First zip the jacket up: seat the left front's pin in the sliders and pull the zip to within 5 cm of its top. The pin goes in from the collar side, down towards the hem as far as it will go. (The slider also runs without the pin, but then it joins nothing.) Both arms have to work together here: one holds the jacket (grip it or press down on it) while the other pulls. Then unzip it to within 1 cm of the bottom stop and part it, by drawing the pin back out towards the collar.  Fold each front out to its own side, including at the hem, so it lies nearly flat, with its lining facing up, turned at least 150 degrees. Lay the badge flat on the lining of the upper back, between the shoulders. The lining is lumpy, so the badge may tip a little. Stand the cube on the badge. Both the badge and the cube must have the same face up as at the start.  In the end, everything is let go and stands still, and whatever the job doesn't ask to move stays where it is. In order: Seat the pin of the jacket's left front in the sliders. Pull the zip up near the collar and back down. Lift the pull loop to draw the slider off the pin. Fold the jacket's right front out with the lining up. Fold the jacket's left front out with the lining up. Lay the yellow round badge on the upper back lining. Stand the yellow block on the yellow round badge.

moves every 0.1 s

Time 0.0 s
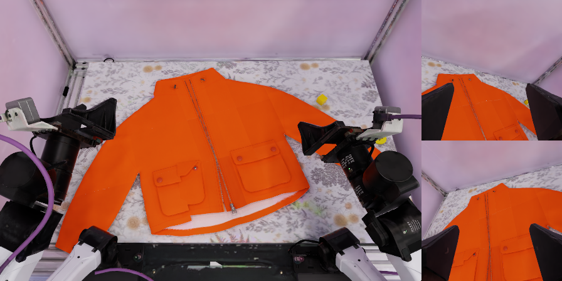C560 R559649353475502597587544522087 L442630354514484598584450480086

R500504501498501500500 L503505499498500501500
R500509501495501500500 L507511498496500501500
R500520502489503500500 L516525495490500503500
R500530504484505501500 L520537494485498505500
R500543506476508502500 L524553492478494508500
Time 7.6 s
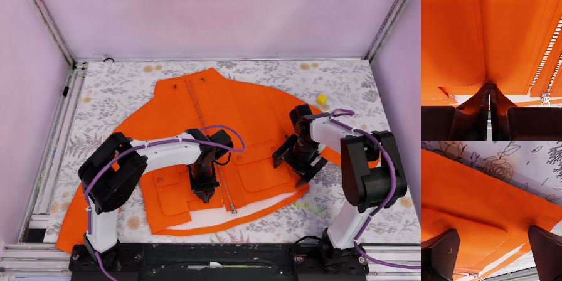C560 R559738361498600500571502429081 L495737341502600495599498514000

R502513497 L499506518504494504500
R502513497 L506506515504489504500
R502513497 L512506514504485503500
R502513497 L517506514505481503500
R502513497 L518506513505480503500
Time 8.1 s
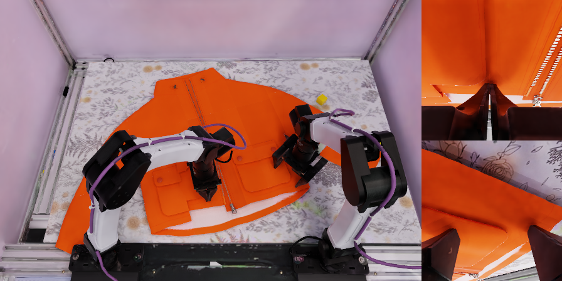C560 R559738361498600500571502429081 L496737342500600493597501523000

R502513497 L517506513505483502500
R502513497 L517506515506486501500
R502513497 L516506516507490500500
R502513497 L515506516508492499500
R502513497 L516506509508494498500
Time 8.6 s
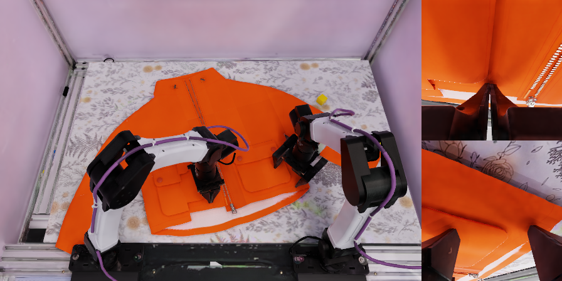C560 R559738361498600500571502429081 L497737341497600492595505531000

R502513497 L517506502508495498500
R502513497 L518506496507495498500
R502513497 L519506490506496497500
R502513497 L517506485505497497500
R502513497 L513507482503498497500
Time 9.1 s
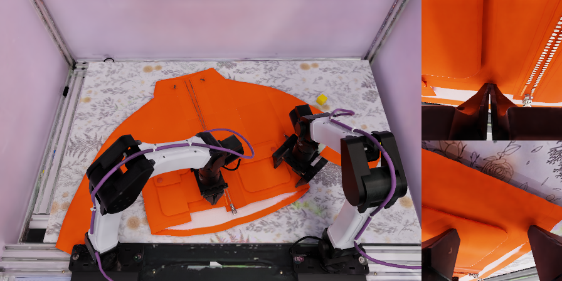C560 R559738361498600500571502429081 L500736340497600498595504532000

R502513497 L512507480501498498500
R502513497 L510507478498499498500
R502513498 L508507480497498499500
R501513498 L506508482496498499500
R501513498 L505507484496498499500
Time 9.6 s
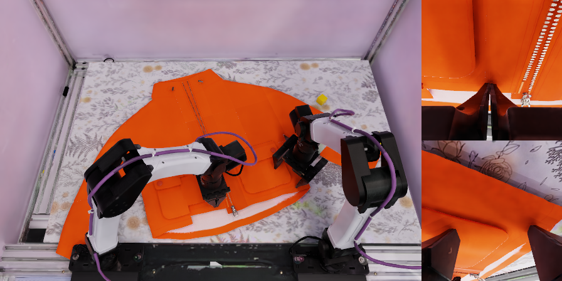C560 R560738360498600500571502430081 L501736338498600503595501531000

R501513499 L505507484495498499500
R501513499 L504498486495498499500
R501513499 L503489488495498499500
R501513499 L502480490495499499500
R501513499 L502471493496499499500
R501513499 L506472491500500500529
R501513499 L509473490505500501529
R501513499 L517476490518500504524
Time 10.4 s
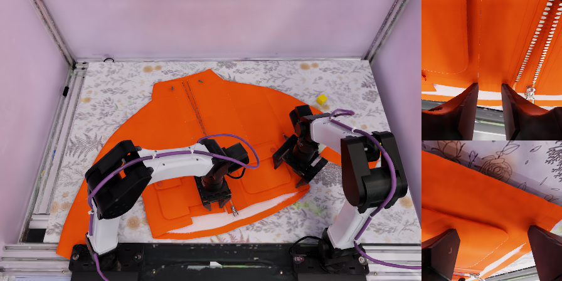C560 R560738360498600500572502430081 L501735335495600504596504528027

R501513499 L523477492530499506500
R502513499 L529476495541497508500
R502513499 L534475495547496507500
R502513500 L536477500548494505500
R501513501 L533481504548493504500
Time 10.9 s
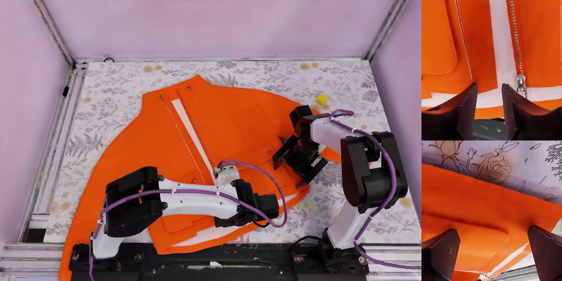C560 R559738359497600499572502431081 L508733328482588544597510521028

R502513501 L527483507539492501500
R502513501 L524484506532492498500
R502513501 L518489508520493494500
R502513501 L514495510512493491500
R502513501 L513497511506494489500
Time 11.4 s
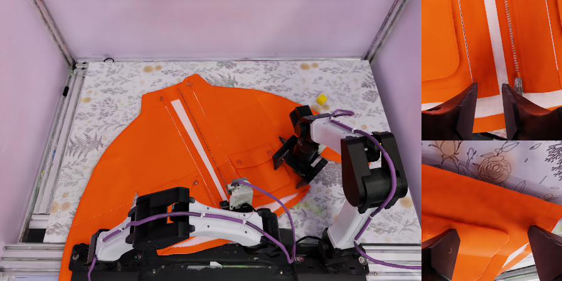C560 R559738359497600499572502431081 L512732328473565571596512525028

R502513501 L514499511505495489500
R502513501 L514499510505496489500
R502513501 L514499510504496489500
R502513501 L514498509504496489500
R502513501 L514498509504496489500
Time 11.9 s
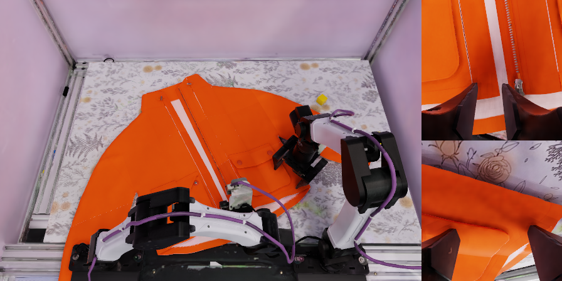C560 R559738359497600499572502431081 L512732328473564572596512525028

R502513501 L514498508504496489500
R502513501 L514498508504496489500
R502513501 L515497508503496489500
R502513501 L515497507503497490500
R502513501 L514497505502498492500
R502513501 L501494501
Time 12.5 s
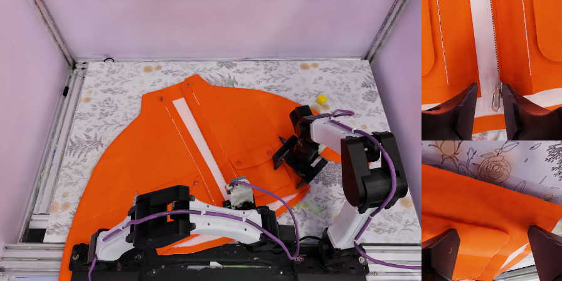C560 R559738359497600499572502431081 L518734330480566572595496530029

R502513501 L493493500500501505500
R502513501 L491493499500502507500
R502513501 L491493499500502506500
R502513501 L492493499500501506500
R502513501 L493495500500501505500
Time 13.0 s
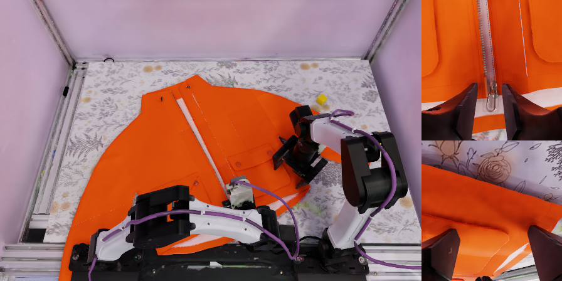C560 R559738359497600499572502431081 L517733330479566572595498530029

R502513501 L494496500500501504500
R502513501 L495498500500501503500
R502513501 L496499500
R502513501 L497500500
R502513501
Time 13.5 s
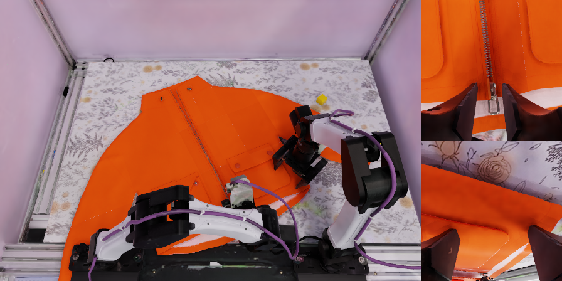C560 R559738359497600499572502431081 L516732330477565572595501530029

R502513501
R502513501
R502513501 L500492499
R502513501 L501484498
R502513501 L501477496
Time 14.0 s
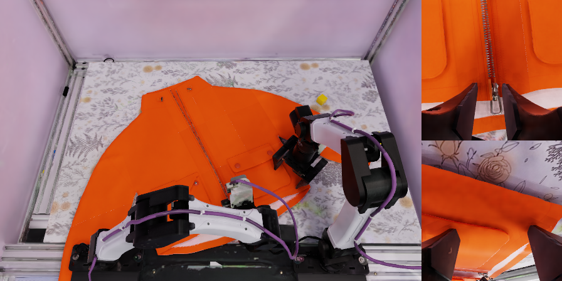C560 R559738359497600499572502431081 L515731330476565572596503529029

R502513501 L504470495
R502513501 L502475496496499496500
R502513501 L499482496491499494500
R502513501 L491491495480497489500
R502513501 L485500493469496486500
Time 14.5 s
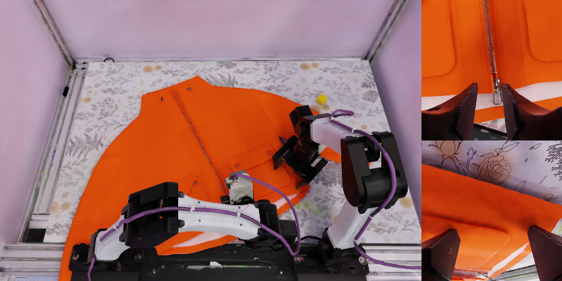C560 R559738359497600499572502431081 L513725329477570567596503529029

R502513501 L480509493458494483471
R502513501 L485513491452494480471
R502513501 L491517485450496478482
R502513501 L496518480451498477500
R502513501 L503516478459501479500
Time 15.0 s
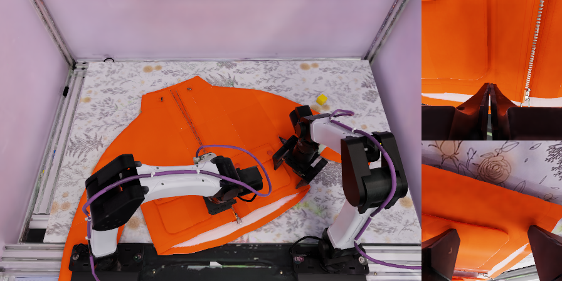C560 R559738359497600499572502431081 L501730331484596522592506540000

R502513501 L508512479467502480500
R502513501 L514507482478503484500
R502513501 L515505485486502487500
R502513501 L515505490492501489500
R502513501 L512508492494500491500
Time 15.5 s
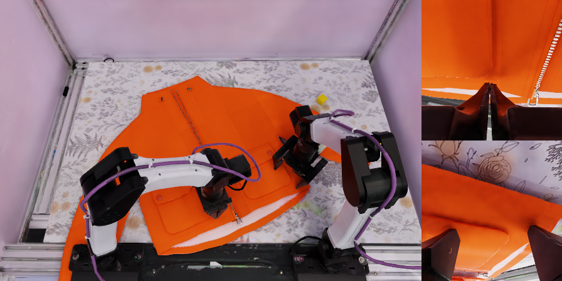C560 R559738359497600499572502431081 L501733328493600503593505537000

R502513501 L510512494495500493500
R502513501 L510513495496500494500
R502513501 L509512496496499494500
R502513501 L508511496496499495500
R502513501 L507510495496499496500
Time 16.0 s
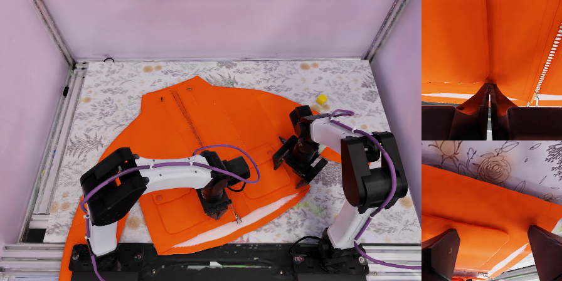C560 R559738359497600499572502431081 L502735328496600503593502537000

R502513501 L505509494495499496500
R502513501 L505509494495499497500
R502513501 L505509494495499497500
R502513501 L504509494495499497500
R502513501 L504508495496499498500
R502513501 L502508496497499498500
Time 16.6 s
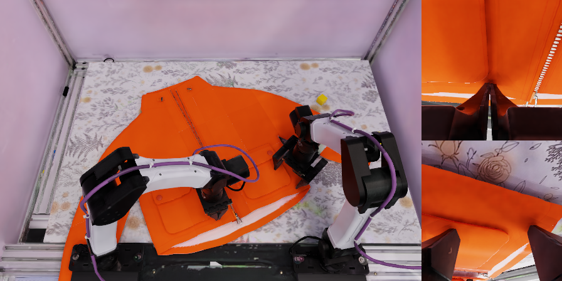C560 R559738359497600499572502431081 L502736328498600501593502537000

R502513501 L503508496
R502513501 L502508496
R502513501 L502508496
R502513501 L502508496
R502513501 L502508496
R502513501 L502508496
R502513501 L503508496
R502513501 L502508496
R502513501 L502508496
R502513501 L503508496
R502513501 L502508496
R502513501 L502508496
R502513501 L502508496
R502513501 L502508496
R502513501 L501508498
R502513501 L499508501498501499500
R502513501 L494508506
R502513501 L491507511498502499500
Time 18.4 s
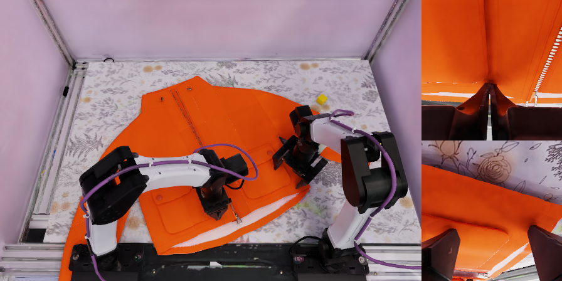C560 R559738359497600499572502431081 L502736328500600498593501537000

R502513501 L486507517499503500500
R502513501 L482507524501504502500
R502513501 L480507528503505503500
R502513501 L481506528504506503500
R502513501 L485504525503509503500
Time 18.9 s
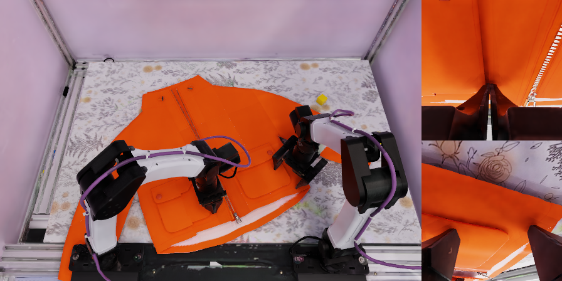C560 R559738359497600499572502431081 L500736333504600495595498532000

R502513501 L484505531504509504500
R503513501 L484505534505509504500
R503513501 L484505537506509505500
R504513501500502498500 L485506532507507506500
R504513501500502497500 L486506528507505507500
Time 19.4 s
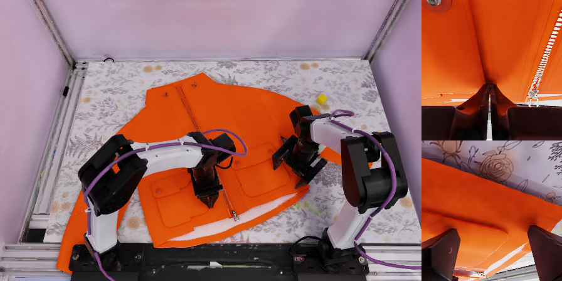C560 R559738359496600499572503430081 L498736337505599491597497523000

R504513501500502497500 L488507526508503507500
R504513501500502497500 L490507523508501506500
R504513501500502497500 L495505517506501504500
R504513501500502497500 L498503514506501503500
R504513501500502497500 L499503513506500503500
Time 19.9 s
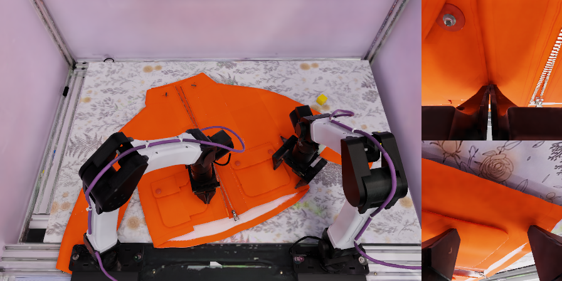C560 R559738359496600499572503430081 L495737340502600493598500521000

R504513501500502497500 L499503513506500503500
R504513501500502497500 L499504513506500503500
R504513501500502497500 L499503514506500503500
R504513501500502497500 L499503513506500503500
R504513501500502497500 L499503513506500503500
R504513501500502497500 L499503513505500503500
R504513501500502497500 L499503513505500503500
R504513501500502497500 L499503513505500503500
R504513501500502497500 L499503513505500503500
R504513501500502497500 L499503512505500502500
R504513501500502497500 L500503509504500501500
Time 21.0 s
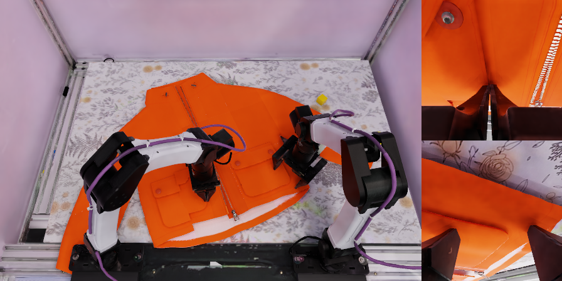C560 R559738359496600499572503430081 L495737342499600496598501520000

R504513501500502497500 L500503506
R504513501500502497500 L501503505
R504513501500502497500 L501503505
R504513501500502497500 L501503504
R504513501500502497500 L501503505
R504513501500502497500 L501503505
R504513501500502497500 L501504504
R504513501500502497500 L501503504
R504513501500502497500 L501503505
R504513501500502497500 L501503505
R504513501500502497500 L501504504
R504513501500502497500 L501497504
R504513501500502497500 L501490504
R504513501500502497500 L502483503502499500500
R504513501500502497500 L504476501503498500500
R504513501500502497500 L514471489508496501500
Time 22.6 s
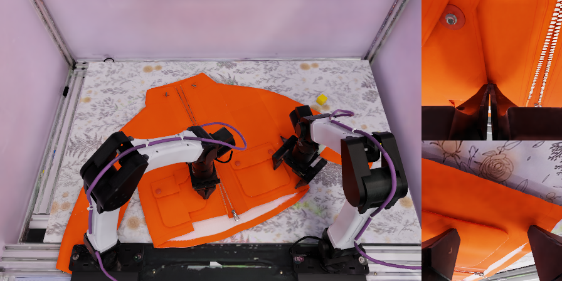C560 R559738359496600499572503430081 L494735344497600500598503521000

R504513501500502497500 L524467475511493501500
R504513501500502497500 L533465460515490501500
R504513501500502497500 L539461454518487500500
R504513501500502497500 L534463463517485498500
R504513501500502497500 L525467473514484498500
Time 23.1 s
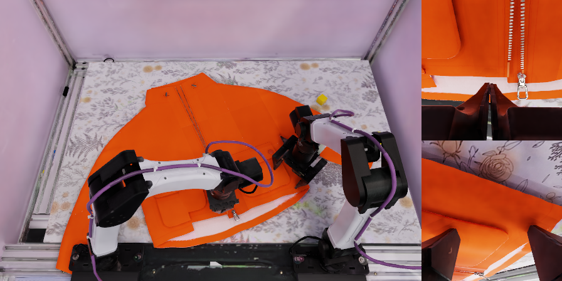C560 R559738359496600499572503430081 L506730330491598519597505524000

R504513501500502497500 L512474485508485497500
R504513501500502497500 L503480494504488498500
R504513501500502497500 L499485496501492498500
R504513501500502497500 L500485494500495497500
R504513501500502497500 L501486493499496497500
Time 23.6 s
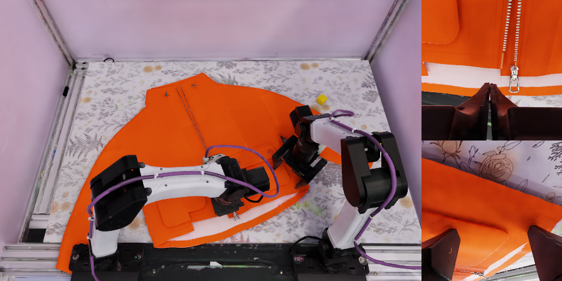C560 R559738359496600499572503430081 L507728329488596525594503533000

R504513501500502497500 L502486493498497497500
R504513501500502497500 L502486494498498497500
R504513501500502497500 L503487495498499496500
R504513501500502497500 L503490495498499496500
R504513501500502497500 L502495495498500497500
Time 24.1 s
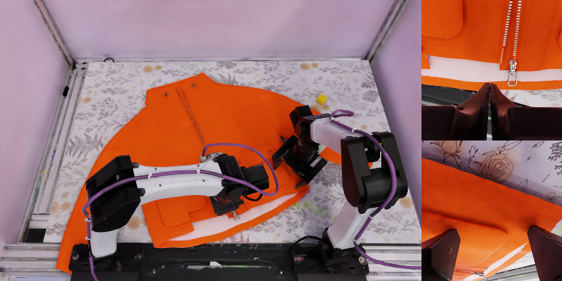C560 R559738359496600499572503430081 L507724329490596524593501536000

R504513501500502497500 L501500496
R504513501500502497500 L501503497
R504513501500502497500 L500503498
R504513501500502497500 L500503499
R504513501500502497500 L500503500
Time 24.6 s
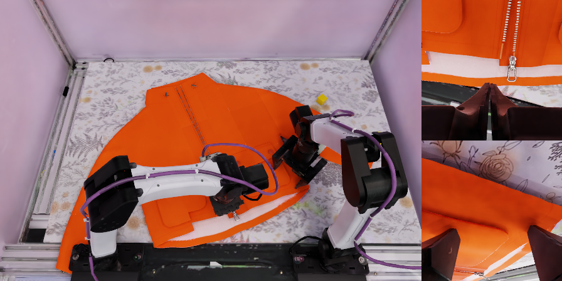C560 R559738359496600499572503430081 L508723328491597523593500536000

R504513501500502497500 L500503500
R504513501500502497500 L500503500
R504513501500502497500 L500503500
R504513501500502497500 L500503500
R504513501500502497500 L499503501
R504513501500502497500 L499503500
R504513501500502497500 L498503500
R504513501500502497500 L498503500
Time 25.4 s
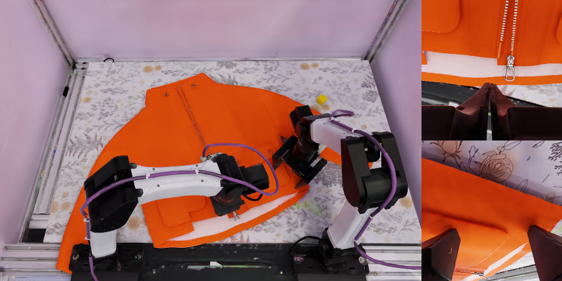C560 R559738359496600499572503430081 L508723328492597523593499536000

R504513501500502497500 L498503500
R504513501500502497500 L497502500
R504513501500502497500 L490507503495502500500
R504513501500502497500 L483512507490504498500
R504513501500502497500 L475518511483507495500
R504513501500502497500 L472517517478509491500
R504513501500502497500 L482511514482509489500
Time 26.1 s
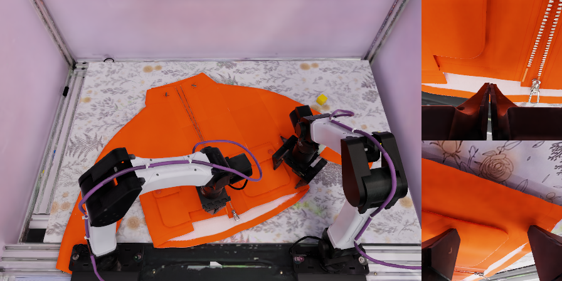C560 R559738359496600499572503430081 L498732332490599507594507533000

R504513501500502497500 L494507507487509489500
R504513501500502497500 L505503500493508491500
R504513501500502497500 L509503497496506492500
R504513501500502497500 L507507499498503495500
R504513501500502497500 L504513499499502496500
